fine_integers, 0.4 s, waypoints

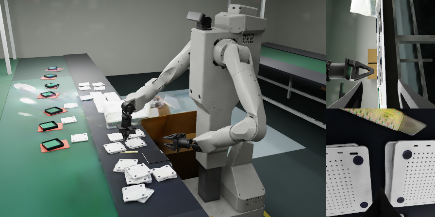R 585 -14 37, 13 2 -99, 98 11 13, 0. L 341 30 13, 76 -65 -5, -4 2 -100, 44. Camera 972 1695 876, -33 -88 -34, -94 35 0
58549,-1443,3740,20282,22787,1568,0,34095,2969,1258,-8181,17548,-16812,4424

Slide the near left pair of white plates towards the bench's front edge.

58248,-1139,1563,20290,22831,1593,0,34094,2962,1276,-8171,17549,-16815,4544
